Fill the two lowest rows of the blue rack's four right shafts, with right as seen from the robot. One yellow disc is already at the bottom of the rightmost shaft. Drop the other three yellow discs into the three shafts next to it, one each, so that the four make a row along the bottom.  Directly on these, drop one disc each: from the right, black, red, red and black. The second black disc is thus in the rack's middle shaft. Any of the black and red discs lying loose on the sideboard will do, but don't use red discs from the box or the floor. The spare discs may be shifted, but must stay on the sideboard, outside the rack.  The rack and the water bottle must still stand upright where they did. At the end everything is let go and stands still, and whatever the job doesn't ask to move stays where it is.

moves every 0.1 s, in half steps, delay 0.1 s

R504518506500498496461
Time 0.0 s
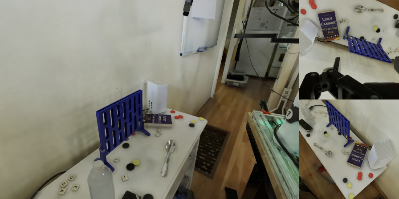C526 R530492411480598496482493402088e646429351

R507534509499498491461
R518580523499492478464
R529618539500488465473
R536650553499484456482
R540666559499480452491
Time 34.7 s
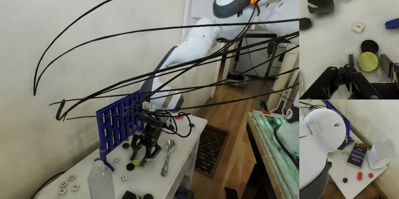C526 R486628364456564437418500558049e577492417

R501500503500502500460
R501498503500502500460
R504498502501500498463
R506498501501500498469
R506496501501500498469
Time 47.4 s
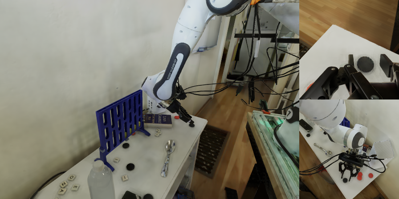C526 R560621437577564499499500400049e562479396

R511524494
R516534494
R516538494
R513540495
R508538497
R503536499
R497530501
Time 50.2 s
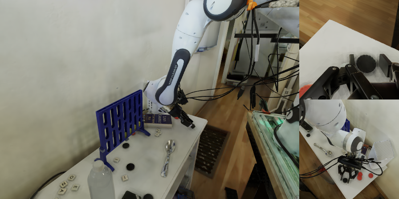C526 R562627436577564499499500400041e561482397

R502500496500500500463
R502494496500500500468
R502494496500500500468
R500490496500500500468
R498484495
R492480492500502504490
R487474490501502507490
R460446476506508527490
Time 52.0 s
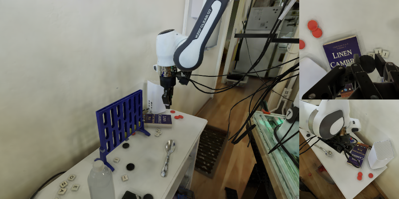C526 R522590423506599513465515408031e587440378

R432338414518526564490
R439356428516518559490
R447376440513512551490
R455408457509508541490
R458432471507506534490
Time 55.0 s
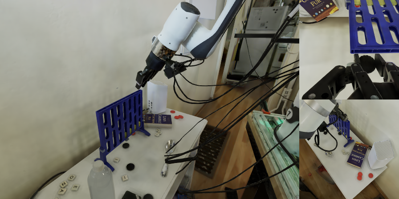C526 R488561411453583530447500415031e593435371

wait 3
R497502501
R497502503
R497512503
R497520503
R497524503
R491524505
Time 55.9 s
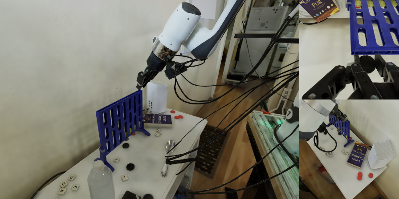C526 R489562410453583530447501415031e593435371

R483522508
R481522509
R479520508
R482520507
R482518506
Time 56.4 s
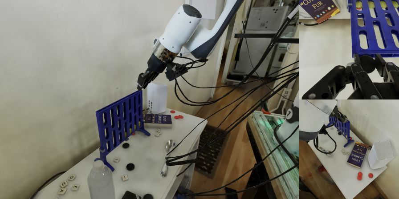C526 R489563411453583531446501416031e592435371

R484516506
R484514506
R485514504
R486514503
R488512502
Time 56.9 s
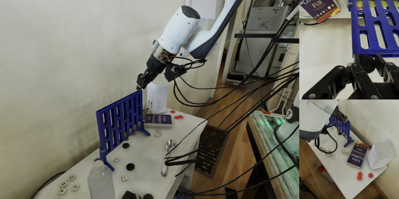C526 R488564411453583531446501416031e591436371

R494506499
hold
R502500496
R502498496
R502496496
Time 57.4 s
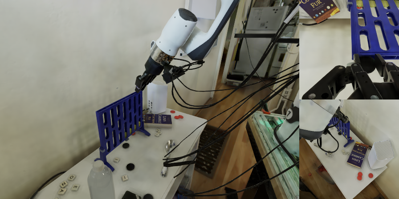C526 R487566412454583530446501416031e588437372

R501496498
R501496498
R503496499
hold
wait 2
R502496501499500502518
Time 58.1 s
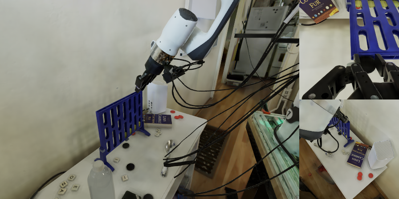C526 R487566412453583530447500415031e588437372

R502496501499500502518
R502494501499500502518
R502492501500500500511
R506488502497502501500
R512486503495504502500
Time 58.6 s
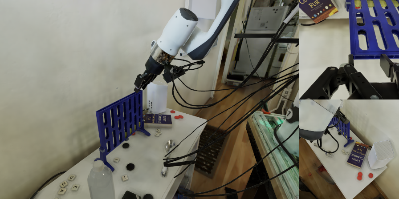C526 R487565411453583529447499416049e589437372

R538482508485512504500
R564480514473522506500
R596492526465534507500
R620504534461544505500
R634526538462550501500
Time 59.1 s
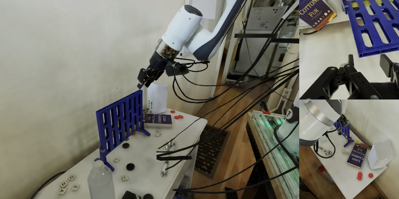C526 R493563415452584524436485425049e593435374

R636542539465554496500
R632554537466556492500
R628560537467558490500
R626562536467560490500
R626564536468560488500
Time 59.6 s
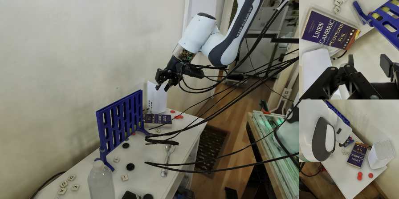C526 R514571424459589520414470459049e603434380

R619564532465562491500
R612564528463562495500
R603566529459566500500
R598568529455568503500
R584570534451572507500
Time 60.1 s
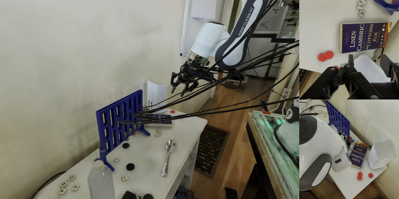C526 R536580433468593516406467504049e612435388

R569572538447574512500
R544576549442574514500
R522580560438572517500
R491584577434566522500
R469588587430562527500
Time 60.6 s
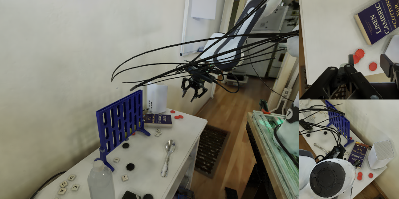C526 R551592444467594504422470555049e627444404

R449592593429554533500
R437594597430550537500
R430596598431544544500
R426596601436538549500
R428586591446532551500
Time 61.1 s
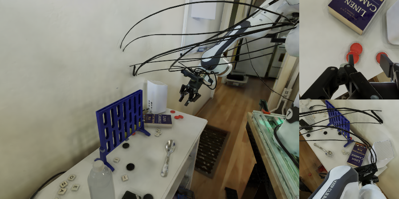C526 R549607462452586484450488586049e645471423

R431576584455528550500
R441556562465520541500
R449536543474514535500
R459512524483508525500
R466496509488502519500
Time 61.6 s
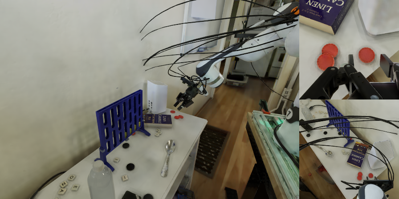C526 R543622476433570477466498594049e653500430

R474486500490498513500
R479482493493498512500
R482484492493498510500
R485486489493496510500
R489490491494496508500
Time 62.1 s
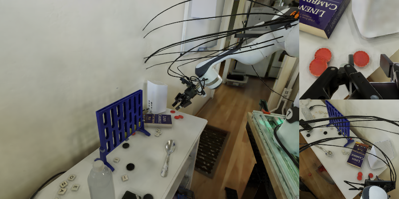C526 R540622477430567477468499595049e653504430

R493494495496498505500
R496498498
hold
hold
hold
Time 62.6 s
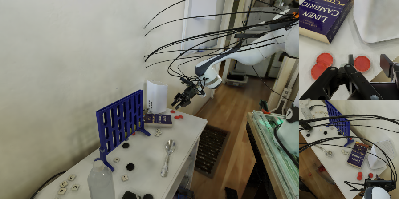C526 R539621476428564474467500594049e653506430

hold
R497506497
R494514493
R491526490
R488536488
R489538491
R492540494
R496538500
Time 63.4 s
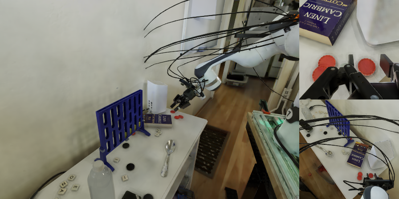C526 R537623474427563473466501594049e653508430

R498534504504502495500
R501528507504502495500
R501524507504502495500
R501520507505502493500
R502518505505502493500e480490507
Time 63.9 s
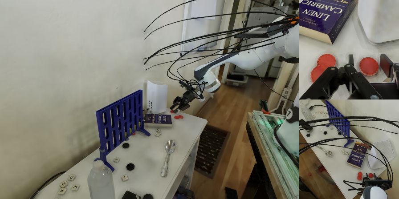C526 R537625473426562473466501594049e652511431

R502516505505502493500
R502518505505502493500
R505514504505500493500
R504508502502500494500
R506504501
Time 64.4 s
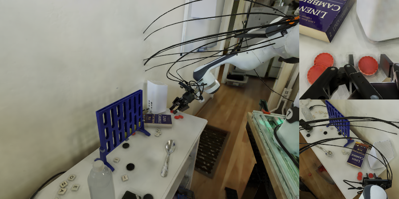C526 R536627474426563474467500594049e651511431

R509504499
R509504499
R509504499
R507504499
R505504498
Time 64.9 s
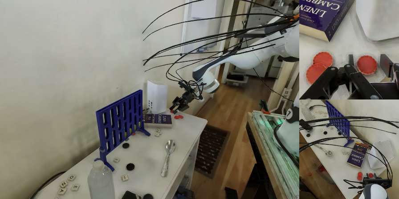C526 R536627474427564475467500594049e650510431

R504504495
R504504495
R504504495
R504502495
R504502495498500499460
R504502495498500499460
R502502494498500499460
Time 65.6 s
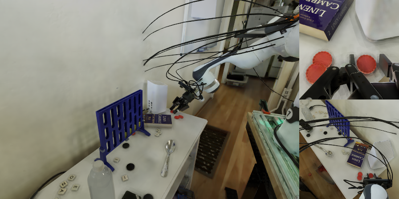C526 R537627475428564475467500594041e650510431

R501502492498498499463
R499502491498498499469
R499500491498498499469
R499496491498498499469
R501492492
R504486486501496498490
R508480482502494496490
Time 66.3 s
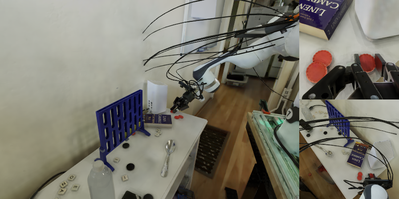C526 R537627475428565475467500594031e650508431

R511452455509484489490e494416498
R514424432519476482490e486370492
R512392401530466476490
R511368378539458471490
R512360360545454471490
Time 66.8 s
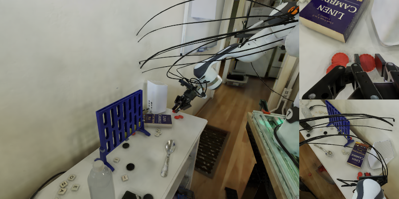C526 R539621466435571474458495591031e649496430

R517358348549454471490
R513360342552450475490
R509364341556448476490
R494372352559440475490
R480382363561434474490
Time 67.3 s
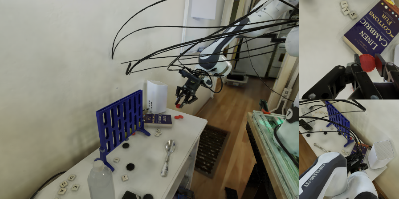C526 R539600441451585482433477571031e639462419

R461394383562428472490
R446402403562426472490
R432408421561424474490
R423412432562424477490e389414326
R417418440560424478490e407434336
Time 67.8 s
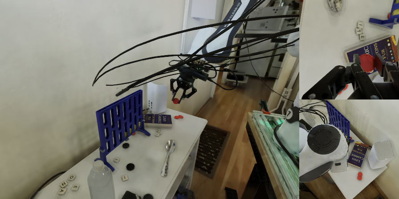C526 R530583422467594496408470526031e619439396

R413420443559420480490
R409422448558418481490
R404420455556416485490
R396426458555418489490
R392430458553420492490
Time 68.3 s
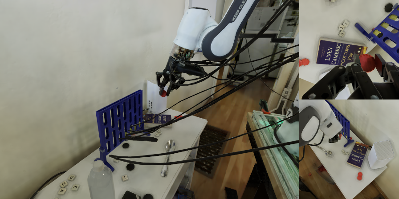C526 R513569411472595516407477471031e607431374

R389444459550424495490
R388454463546428500490
R390476472540436502490
R390496477533442505490
R404518485523454503490
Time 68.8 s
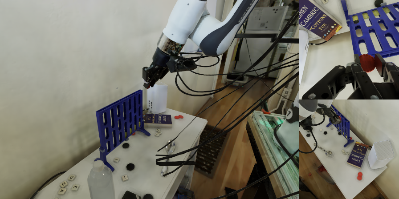C526 R496558405461587530431494428031e604431371

R415532490514464504490
R431534492507476503490
R443530491504484502490
R455522487502488501490
R464514487502492501490
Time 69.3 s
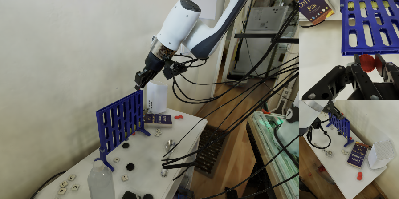C526 R487561406454584530444499417031e599435380

R470508485502494501490e481512514
R473506486502494501490
R476506485502494501490
R477504483
R481506488
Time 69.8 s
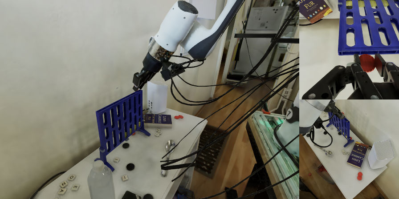C526 R485562405454583530446500416031e598436381

R486506492
R491506496
R494504498
hold
hold
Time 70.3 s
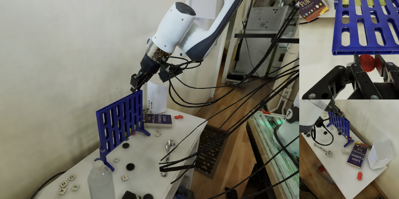C526 R483563404453583529447500415031e596437383

R504496500
R504496502
R506496502
R506498502
R506498502
R506498502
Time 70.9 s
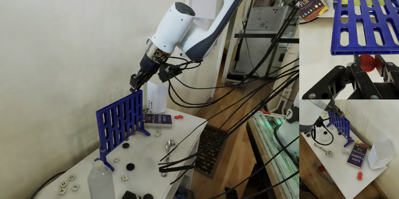C526 R482563404453583529447500415031e596437383

R504498500
R504498500
R504502500
R506506501
R506510501
R506514501
